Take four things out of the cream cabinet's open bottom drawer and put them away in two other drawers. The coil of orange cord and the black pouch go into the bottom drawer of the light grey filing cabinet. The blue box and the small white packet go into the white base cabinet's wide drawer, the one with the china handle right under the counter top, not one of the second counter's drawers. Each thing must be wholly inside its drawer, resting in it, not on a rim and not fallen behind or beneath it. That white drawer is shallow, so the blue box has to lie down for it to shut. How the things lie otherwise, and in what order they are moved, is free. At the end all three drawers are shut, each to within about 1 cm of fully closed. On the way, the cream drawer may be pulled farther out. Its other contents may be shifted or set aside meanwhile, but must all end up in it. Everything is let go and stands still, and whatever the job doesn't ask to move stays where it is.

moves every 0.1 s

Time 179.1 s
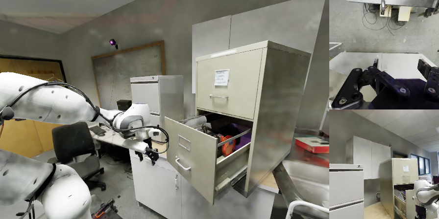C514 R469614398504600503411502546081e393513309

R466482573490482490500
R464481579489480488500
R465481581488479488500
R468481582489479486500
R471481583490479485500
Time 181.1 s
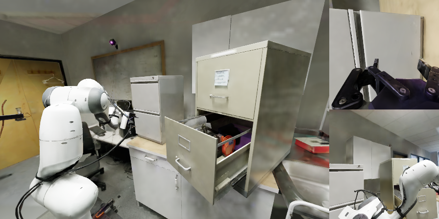C514 R433592515567539563472592473080e413516370

R493492553510486488500
R494493540508489492500
R495494531506492494500
R496494521504495497500
R497495514503497499500
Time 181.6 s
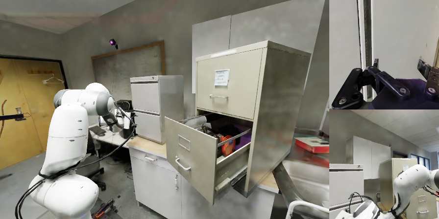C514 R431591526563528572484596477080e415519377

R498495510503498500500
R499495508503498500500
R500495507
R500496507
R500497506
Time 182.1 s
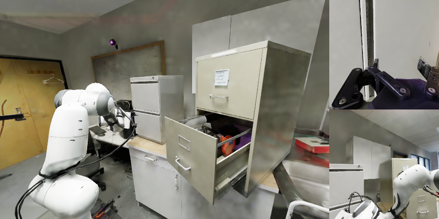C514 R431590527562526574485596478080e415520377

R499499504
R499500503
hold
hold
hold
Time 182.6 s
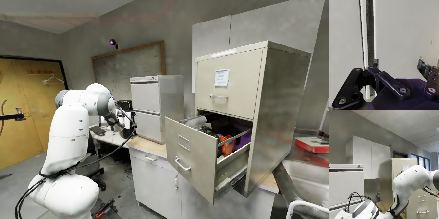C514 R431590528562526574485597479080e415521379

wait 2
R505500506
R510500514
R517501526
R522503535
R524505540
R524506542
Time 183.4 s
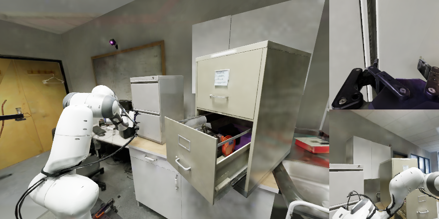C514 R437590537562525574484597481080e417525384

R520505538
R517504533
R515502529
R515501525
R514500522
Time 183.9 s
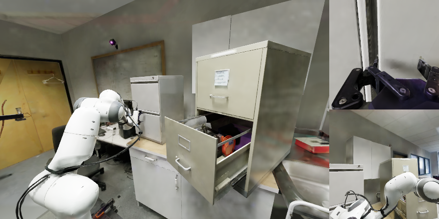C514 R443591547562525574484597481080e420532392

R513500519
R509500514
R506500509
R503500505
R502499502
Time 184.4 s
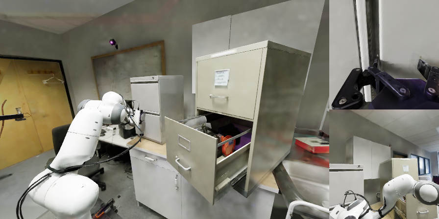C514 R445592551562525575484597481080e422535394

R502499501
R502499500
hold
hold
hold
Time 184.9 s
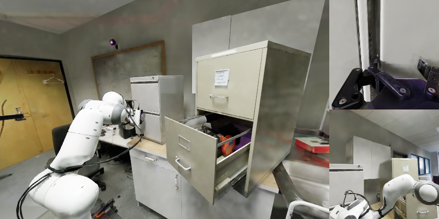C514 R446592551561525575485597479080e422535395

hold
hold
R501508500
R501517500
R501532500
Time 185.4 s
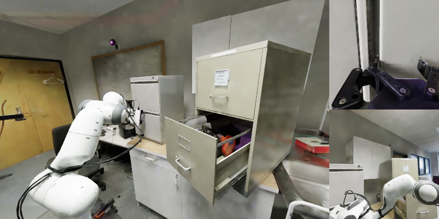C514 R446592551561526575485597479081e422535395

R501546500
R500550499
R500558499
R496559494
R493560489497500502500
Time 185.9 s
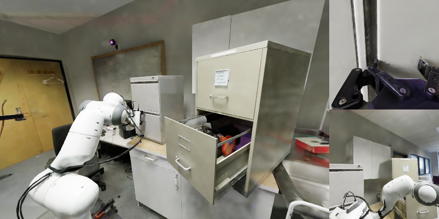C514 R446593552562521575487598483081e422536395

R489560484496500503500
R485560479495500503500
R482560474495500504500
R478560469495500504500
R474560463495499504500
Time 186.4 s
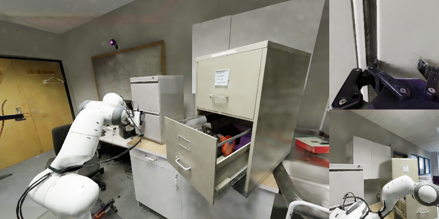C514 R445593551563520575488598484081e421535395

R470560458494499504500
R461560446494499504500
R453560436493499504500
R446560426493498504500
R441560420493498505500
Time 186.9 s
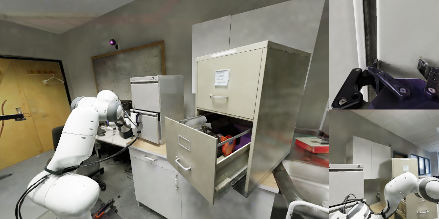C514 R438593541564518574489598486081e417529389

R438560416493498505500
R437560414492498506500
R437560414492498506500
R437560414492497506500
R438559415492497506500
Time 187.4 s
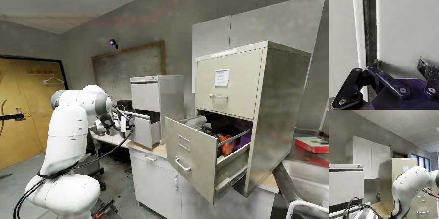C514 R424593522565518574489598486081e411519377

R438560416492497506500
R442560421492497505500
R445560426492497505500
R452560434492496505500
R457560441492496506500
